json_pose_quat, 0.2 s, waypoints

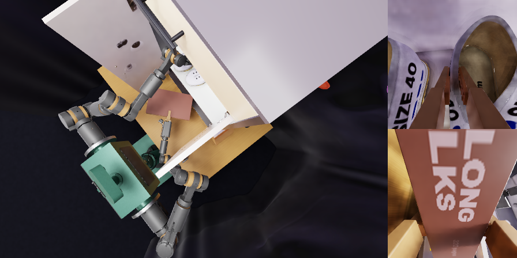R 380 138 255, 73 68 -7, 16 -7 98, 39. L 749 198 395, 67 -9 -74, -13 -99 0, 9. Camera 418 -63 1323, 2 3 -100, 79 -62 0
{"right": {"position": [0.380, 0.138, 0.255], "rotation": [0.218, 0.345, 0.646, 0.645], "gripper": 0.039}, "left": {"position": [0.749, 0.198, 0.395], "rotation": [0.024, 0.931, -0.059, 0.360], "gripper": 0.009}}

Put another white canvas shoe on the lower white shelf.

{"right": {"position": [0.421, 0.157, 0.257], "rotation": [0.339, 0.344, 0.623, 0.616], "gripper": 0.000}, "left": {"position": [0.755, 0.197, 0.375], "rotation": [0.020, 0.932, -0.069, 0.355], "gripper": 0.000}}
